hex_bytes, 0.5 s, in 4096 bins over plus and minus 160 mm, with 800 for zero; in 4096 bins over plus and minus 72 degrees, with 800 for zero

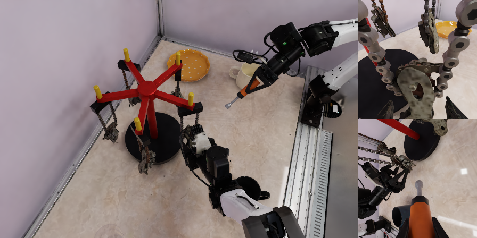R 233 666 557, -69 62 -37, 29 70 65, 24. L 46 775 423, -39 32 86, 91 0 41, 60. Camera 885, 0 83 55, 100 0 0

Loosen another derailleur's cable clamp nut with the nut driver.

800800800800800800FFF7F97FE8018037FE80B5C4
